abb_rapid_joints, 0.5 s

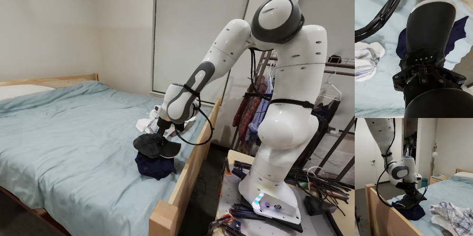R joints -34 14 29 -145 1 170 -27, 522 -17 136, 24 10 -97, -35 94 1, 9. Camera 191 527 587, 35 -84 -41, -90 -42 10
MoveAbsJ [-33.8,14.3,29.1,-144.5,1.0,170.0,-26.6], vmax, fine, tool0;
g_MoveTo 9.0;

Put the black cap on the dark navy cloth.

MoveAbsJ [-29.8,16.1,24.8,-145.5,-2.2,173.2,-23.5], vmax, fine, tool0;
g_MoveTo 0.0;
